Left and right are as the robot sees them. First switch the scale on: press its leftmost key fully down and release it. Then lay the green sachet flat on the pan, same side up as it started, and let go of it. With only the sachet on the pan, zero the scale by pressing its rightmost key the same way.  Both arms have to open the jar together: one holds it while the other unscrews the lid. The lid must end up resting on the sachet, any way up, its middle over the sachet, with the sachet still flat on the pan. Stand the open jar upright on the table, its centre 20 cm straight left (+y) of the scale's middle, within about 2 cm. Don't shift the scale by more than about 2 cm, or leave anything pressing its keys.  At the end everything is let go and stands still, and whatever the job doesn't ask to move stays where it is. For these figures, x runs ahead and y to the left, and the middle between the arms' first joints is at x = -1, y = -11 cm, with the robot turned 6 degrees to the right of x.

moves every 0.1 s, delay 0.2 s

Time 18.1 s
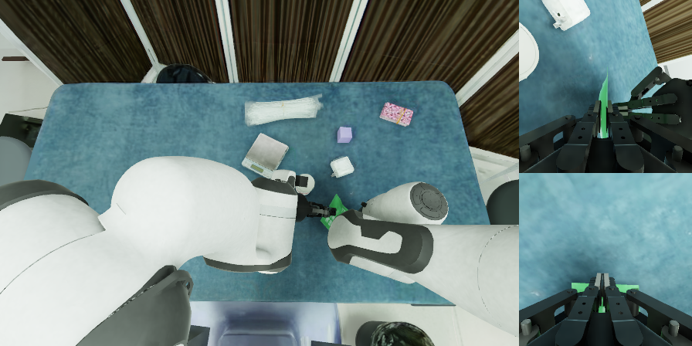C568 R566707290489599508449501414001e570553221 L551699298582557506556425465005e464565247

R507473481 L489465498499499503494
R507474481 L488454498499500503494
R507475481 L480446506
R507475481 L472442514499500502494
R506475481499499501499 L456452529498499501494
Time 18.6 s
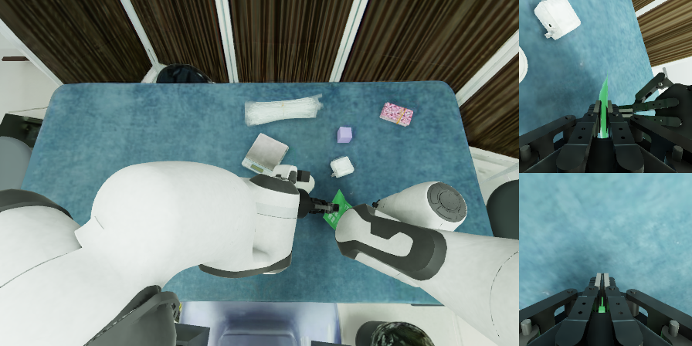C568 R570701288489599508449502414001e566550215 L551691299582557507556424465005e462562243

R505475481 L444463542497498500494
R496476488499492500499 L434477553496498499494
R488477494499485499499 L430488559496499498494
R472480506499474498499 L430494563496499497494
R459483517499464497499 L434496566495499497494
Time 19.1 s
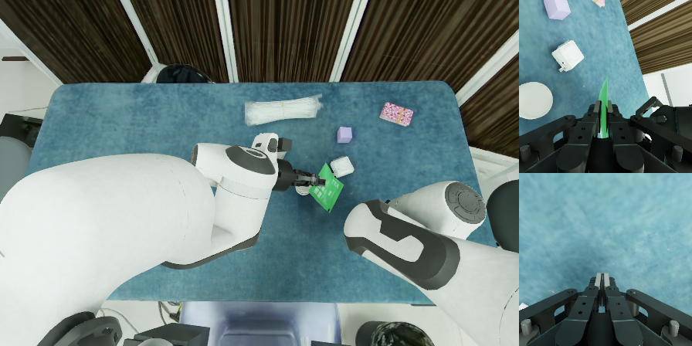C568 R573695286489599508452502412001e562548209 L538676314582556508555424467005e454556238

R449486526499457497499 L439500568495500497494
R444490531499454497499 L442504568495500497494
R444494533499454497499 L449516562495500498494
R445497534499453497499 L455527555496500498494
R446499534499453498499 L467540542496501499494
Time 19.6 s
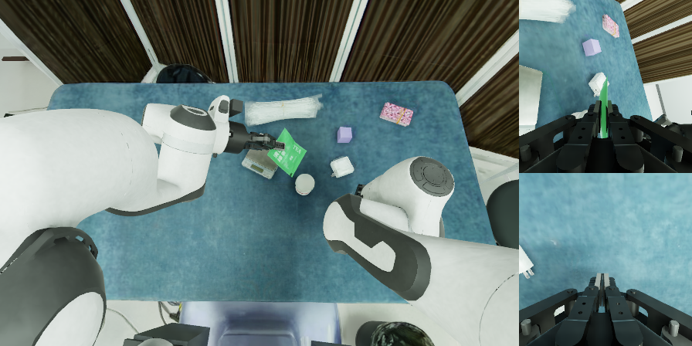C568 R560691295492599506495506400001e560548209 L514674337585552508552420470005e447560247

R447499534499453498499 L476547531496501500494
R447499535499453498499 L485544521497502500494
R447499535499453498499 L489538515
R448503534500454498499 L492525510
R450506533500456499499 L492515508
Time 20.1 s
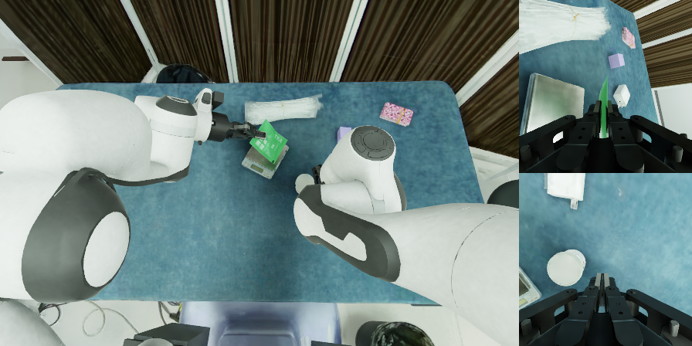C568 R539690310494600505557508418001e563552221 L504688350586551508551418473005e444571261

R460509526499465499499 L492506506
R470510519498473499499 L492501504
R482506511497484499499 L491499503
R490502505497491499499 L491499502
R495498501497495498499 L491499501
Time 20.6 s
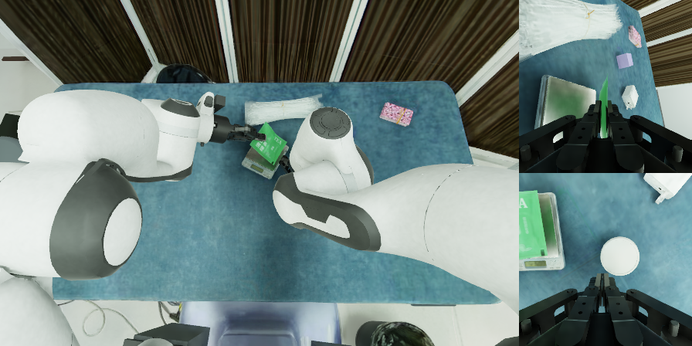C568 R526693319493600506584509446001e565558231 L504692352586550507550418473005e445575265

R497495499498496498499 L491500501
R498494497498497498499 L493500500
R498493497498498498499 L495500500
R498494497498498498499
R498494497 L502500500
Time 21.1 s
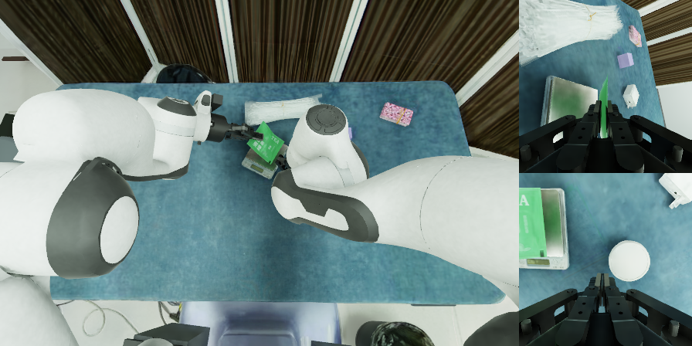C568 R525695321492600505587509451001e566560234 L501692353586551506550418472005e444575265

R499495497 L503500500
R501496497 L503500500
R502497498
R502498498
R501499498
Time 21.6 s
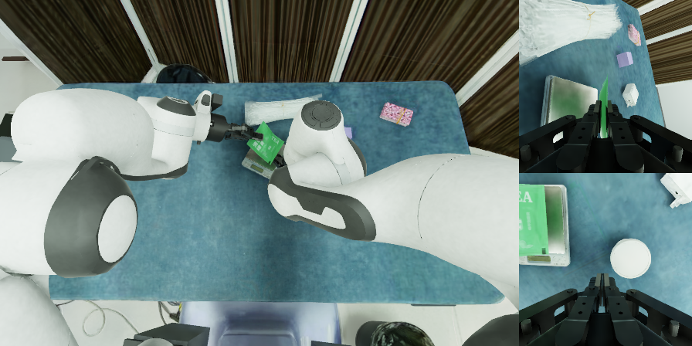C568 R524693320494600503588507452001e565560234 L502692352586550506550418472005e443575265

R501500498
R501501497
R501501497
R501501497
R501500498
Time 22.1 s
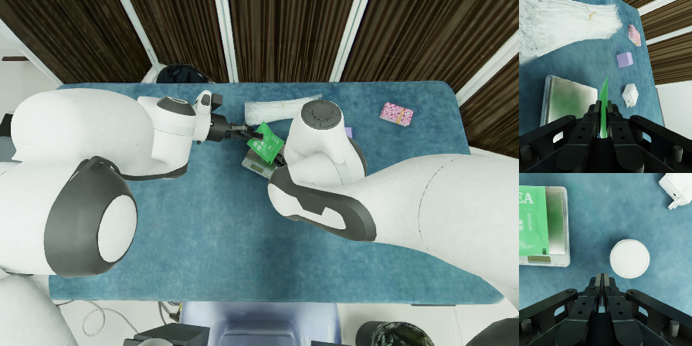C568 R524693320494600503588507452001e565559234 L502692352586550506550418473005e443575265

hold
hold
hold
hold
R498500500
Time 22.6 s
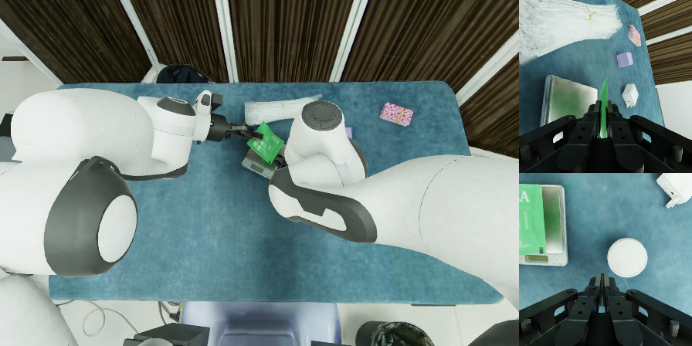C568 R525693320494600503588506452001e565559233 L502692352586550506550418473005e443575265

R498500500
hold
hold
hold
hold
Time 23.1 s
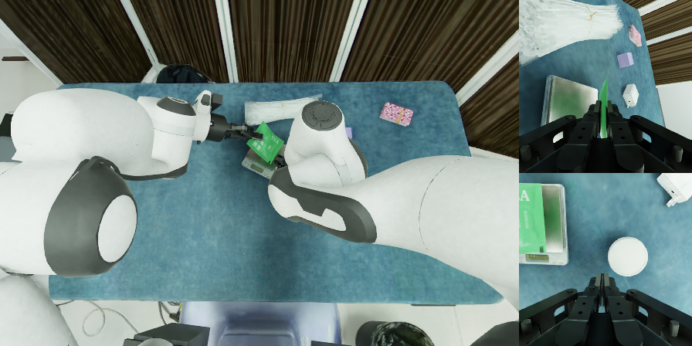C568 R524693320494600503587507452001e565559233 L501692353586551506550418473005e443576266

L500501500
L501503501
L501506502
L502510504
L503512505
L503512506
L503511505500500500514
L502509505501500500505
L501509504501500500511
L501511503
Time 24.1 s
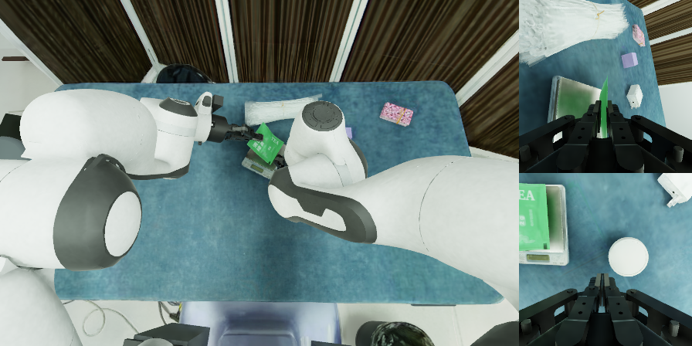C568 R524693320494600503587507452001e565559233 L502695353586551506551418473010e443578267

L502513502501500500514
L503515501501501500509
R495499504 L500513504502501499513
R489497507 L496511506502501499507
R477500513 L489506510502501499507
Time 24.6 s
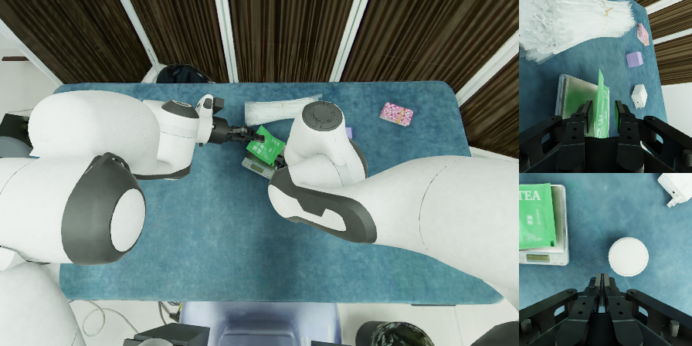C568 R524693320494600503587507452001e564559233 L501699354585552505551418474029e443580269

R466503520 L481503513
R459515525 L474497516
R459528527 L470492517
R471540523498502498499 L465483519
R483547520498502498499 L462476520
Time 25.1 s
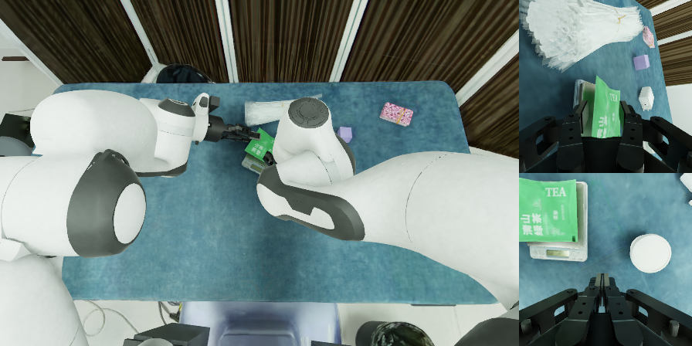C568 R515692323492600505588510453001e563561235 L496700358585553507553419473036e442582270

R493543517498502498499 L460471522
R497535517500502498499 L458468522
R498525516500502498499 L466472517
R498518514501502497499 L475477512
R498513513501502497499 L488486505
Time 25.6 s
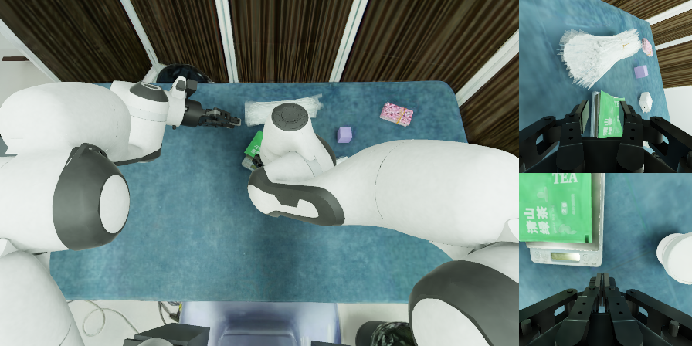C568 R510703325491600502588509453001e561568245 L480691367585553507553419473036e436582271

R498510511501502497499 L497492499
R499509511501502497499 L502496497
R500509510501501497499 L503497496
R500510510501501497499 L502498496
R501510510501501497499 L502498496
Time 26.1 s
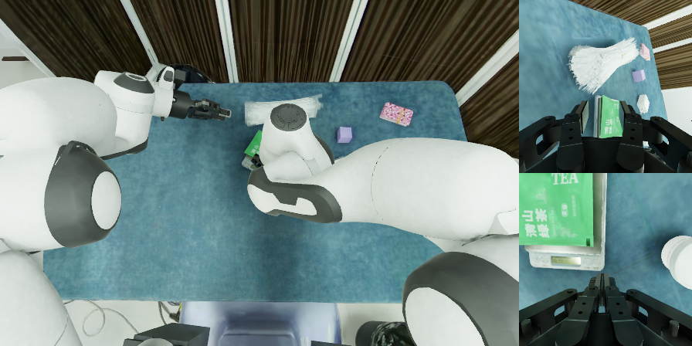C568 R509704326491600502588509453001e561570246 L476689369585552508552419473036e434582271

R500509508 L501498497
R499507506
R499504503
hold
R501498500
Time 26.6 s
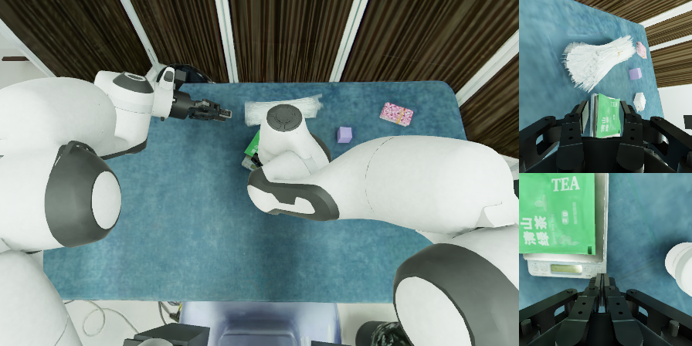C568 R509707328493600503587507452001e560572248 L477688368586551506550418473036e434582271

R502497499
R502497498
R502498498
R502498497
R502498497
R502498497
R502498498
R502498498
R501497498
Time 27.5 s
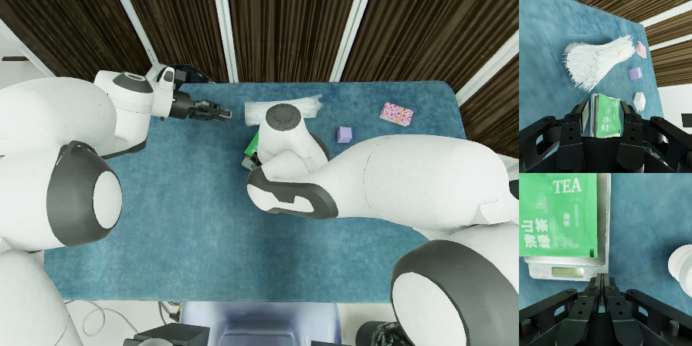C568 R509707329493600503587507452001e560572249 L477688368586551505550418473036e434583271

R501497498
R501498498
R501499498
R500500498
R500500497
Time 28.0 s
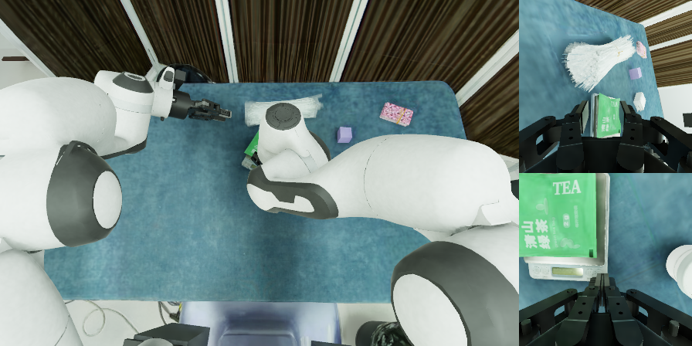C568 R509707329494600503587507452001e560572249 L477688368586551505550418473036e434583271

R500500498
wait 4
R500502500
R500504500
R500505500
R500506501
R500507502500501501499
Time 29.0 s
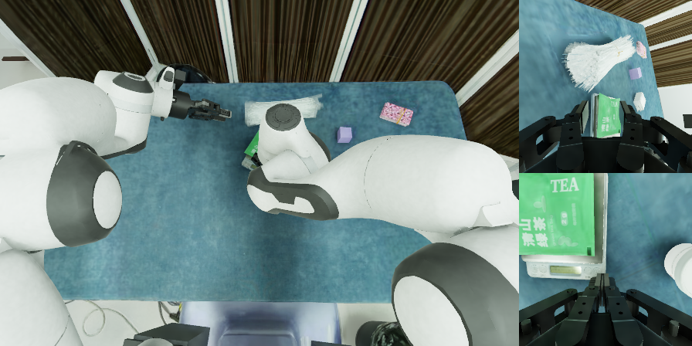C568 R509707328494600503587506452001e560572248 L477688368586551505550418473036e434583271

R500508502
R500510503
R499513503
R498514504
R497516505
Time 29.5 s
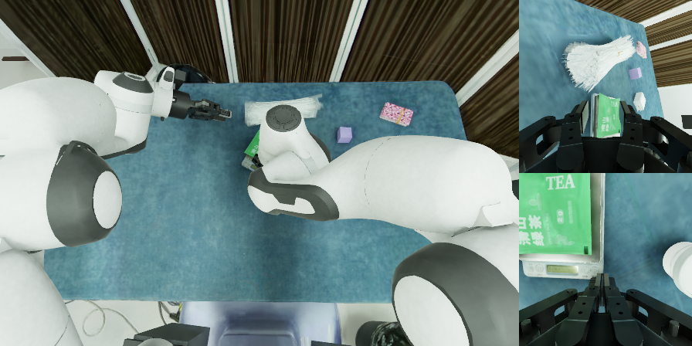C568 R510707327494600502587506452001e560572248 L477688368586551505550418473036e434583271

R496515505
R496513506
R495511507
R495511507
R495511507
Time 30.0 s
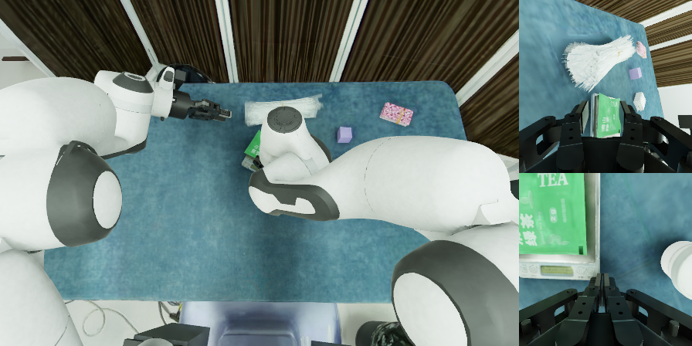C568 R510709327495600502587505451001e560572249 L477688368586551505550418473036e434583271

R495511507
R495511507
R496511505
R496511505
R496511505
R496506506
R495500507501501501499
R494495508
R494490509501502501499
R494493508
R494496507
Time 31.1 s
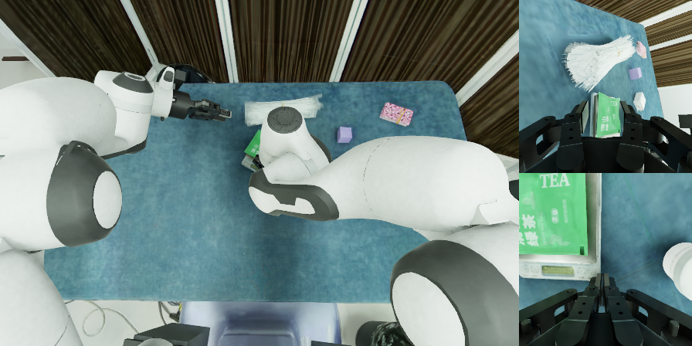C568 R510708328494600503587506451001e560572249 L477688368586551505550418473036e434583271

R495497504
R495498504
R495498504
R495498504
R495498504
R496498504
R496498504
R497499503
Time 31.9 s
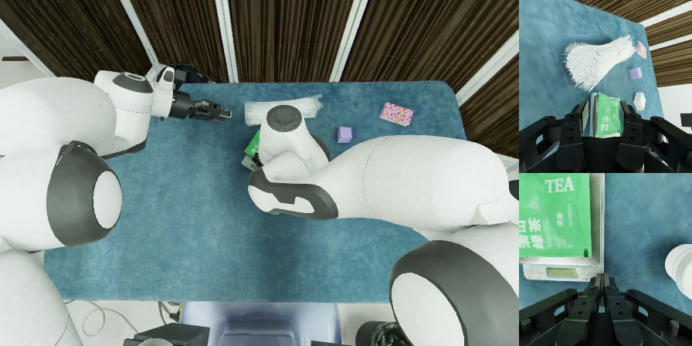C568 R509708329494600503587507451001e560572249 L477688368586551505550418473036e434583271

R498500502
hold
hold
hold
hold
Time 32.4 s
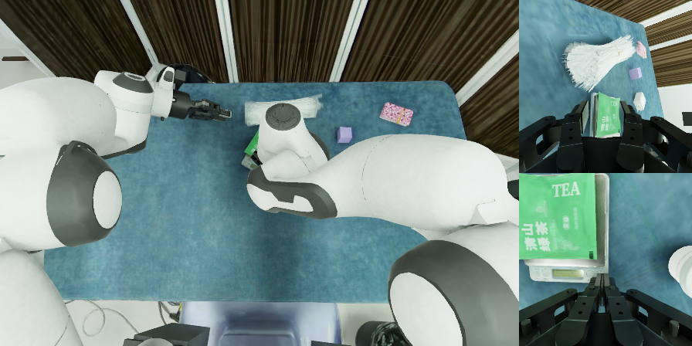C568 R509707330494600504586508450001e559572249 L477688368586551505550418473036e434583271

hold
hold
hold
hold
hold
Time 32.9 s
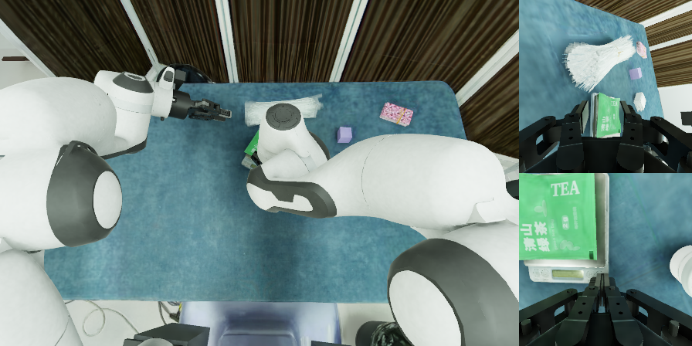C568 R509708330493600503586508450001e559573249 L477688368586551505550418473036e434583271

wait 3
R500500499
R500502499
R500504499
R500505499
R500508499
R501510499
R501511500
R501512501
R501512501
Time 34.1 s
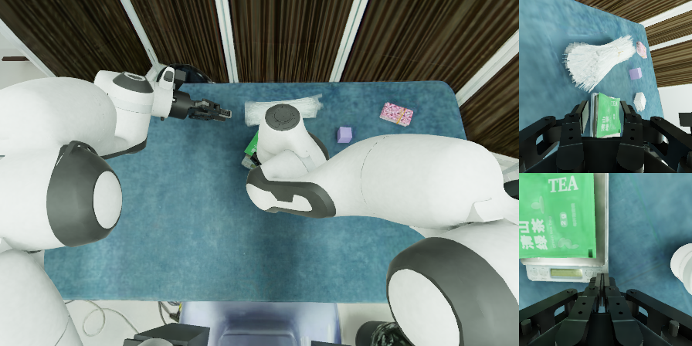C568 R508708329493600503586507450001e559573250 L477688368586551505550418473036e434582271

R501512501
R501512501
R501512501
R501512501
R501512501
R501512501
R501512501
R501510501 L497500497502501502500
R501508501 L493500495504502504500
R501501500 L484501487511506508508
R501495499 L476502479516510512508
R503481497501502500514 L464503468523513515512
R505467496500503499500 L456502461528515517507
R513454493500507499517 L451501456532515516513
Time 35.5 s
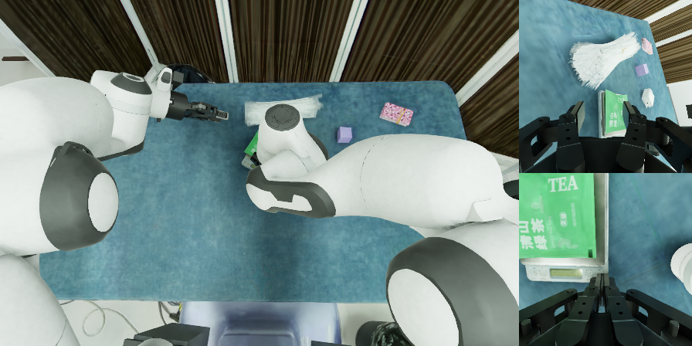C568 R508708329493600503586507449002e559572249 L471689366582557508555427460047e434578267

R521444489500511498512 L450501453534514515508
R537449483499518497532 L450500452536512511513
R550458475499524496529 L451499453537511507508
R558480469498528495540 L451498454536509502515
R562498466497531495540 L451498456536507499510
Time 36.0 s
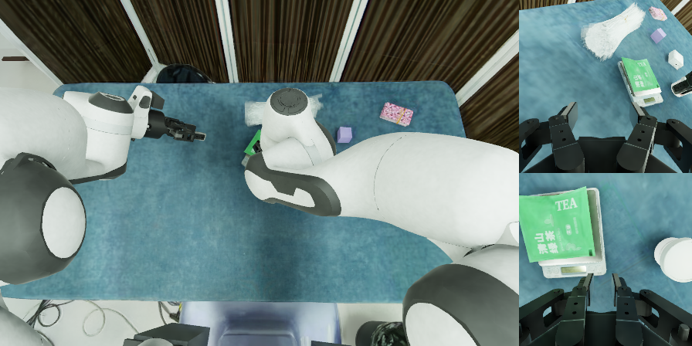C568 R514695329494600502578506437031e560566243 L453691353573565522557460428065e430568258

R555512469497528495540 L452498459535505495514
R546519473498524496536 L455498462534504491508
R531517481500517498527 L461499468529503489509
R519514487502512499518 L466500475526502488500
R511509492503508499509 L475502486520502490500
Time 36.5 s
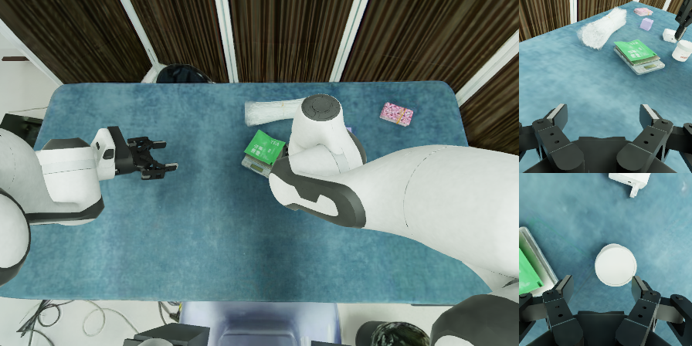C568 R531698321499600497555498417076e562562237 L435693336577550540551489415082e421564252

R507506495503505499500 L483505495515501492500
R504504497503503499500 L491504502510501494500
R503502498503502499500 L497502507508501496500
R503501499503502499500 L498499510506501497500
R504501499504502499500 L498498511506500497500
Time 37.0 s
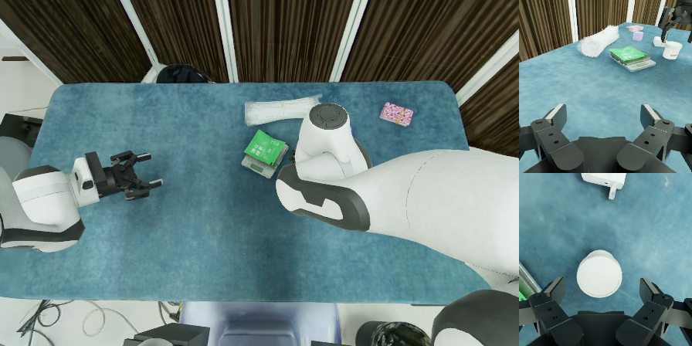C568 R533701319499600497551498414085e563562237 L429694329581539545550497413084e414566253

R504501499504502499500 L497498511505500497500
R504500498503501499500 L497499510505500497500
R504499498 L496500508504500498500
R503497499 L496502506503500498500
R502496499 L497502503
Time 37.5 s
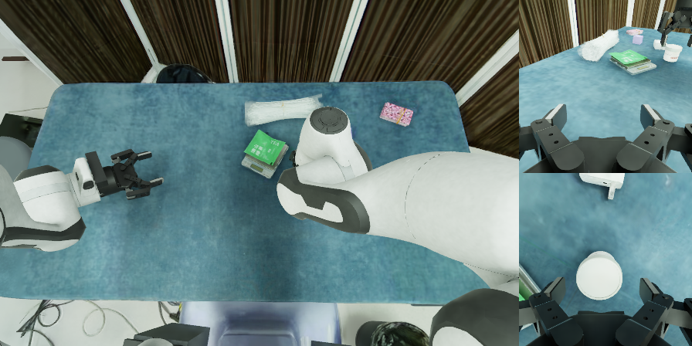C568 R534702319499600499549500413085e563562237 L429693332581536546550499413084e414567254

R502496499 L498501501
R501496499
R501497499
L501498499
L501498499
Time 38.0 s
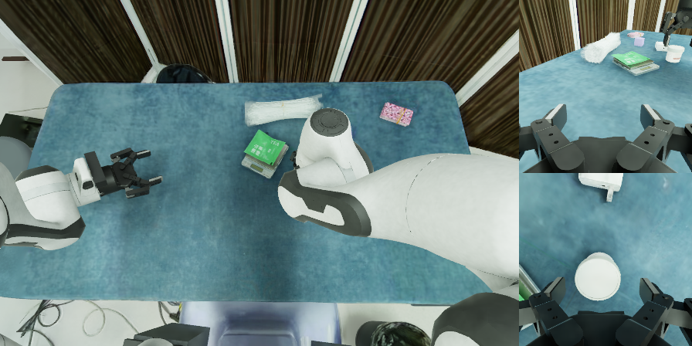C568 R534701319500600500549500413085e562561237 L428694332582534547550500413084e412569255

L501498499
L501498499
L501498499
L501498499
L501498499
L501498499
L501498499
L501498499
L501499498
L501499498
L501500498
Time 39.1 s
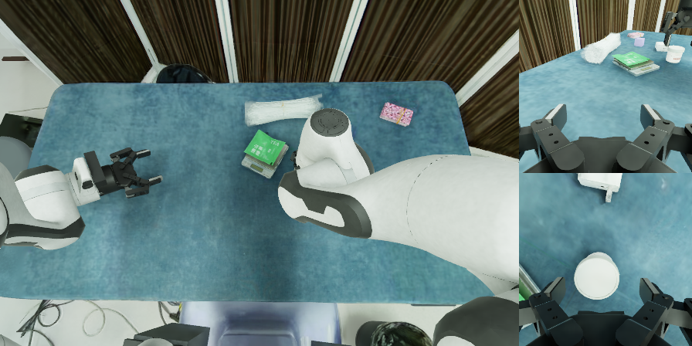C568 R534701319500600500549500413085e562561236 L428694333582533547550500413084e412569255

hold
hold
hold
hold
hold
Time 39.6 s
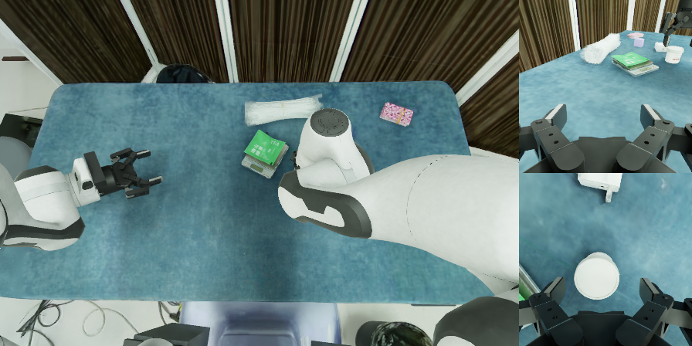C568 R534701319500600500549500413085e562561236 L428694332582533547550500413084e413569255

R500505504
R501508507
R501508507499500500460
R500507508500500500460
R499504507500499500460
R498503507500499500460
R498502506500499500460
R498502506500499500460
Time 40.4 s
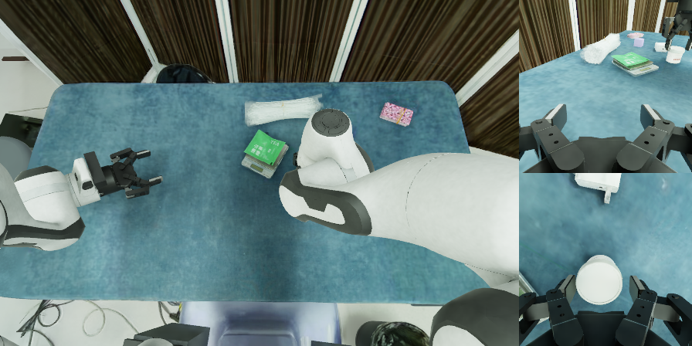C568 R535702319500600499548500413058e563562237 L428694332582533547550500413084e413569255

R499502504500499500460
R499502503500499500460
R500502502500500500460
R500502501
R500502500
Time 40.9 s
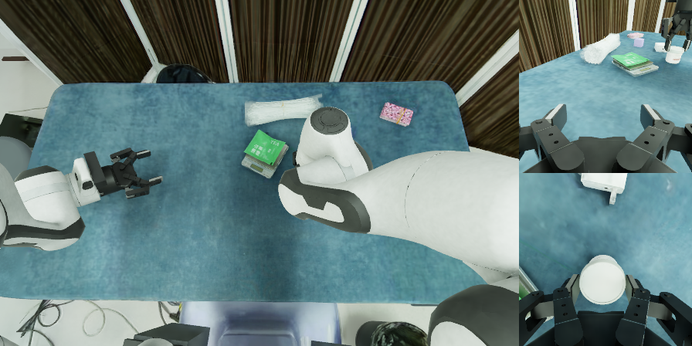C568 R535702320500600500549500413052e563562238 L428694332582533547550500413084e413569255

R500502500
R500502500
R498497501
R495491501
R484482505500502500490
R474473508500504500490
R454469513500507500490
R438467517500509501490
